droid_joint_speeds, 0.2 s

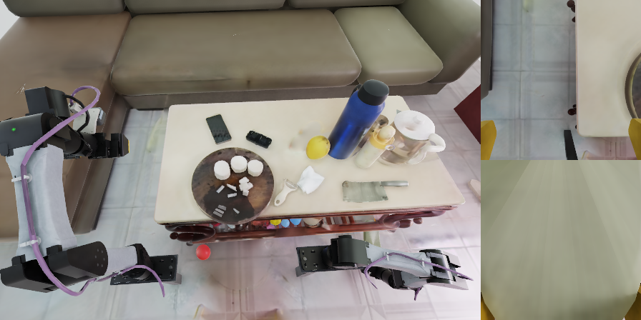R joints -102 186 93 5 -24 -84, -2 -650 70, 40 -11 -91, -29 -96 -2, 80. L joints 14 78 99 -83 7 12, 280 357 763, 48 -1 -88, 0 -100 1, 93. Camera -107 -3 1290, 53 -3 -85, -6 -100 0

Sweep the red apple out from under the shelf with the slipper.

[0.00, -0.01, 0.00, -0.01, 0.00, 0.00, 0.58, 0.00, 0.00, 0.00, 0.00, 0.00, 0.00, 0.00]
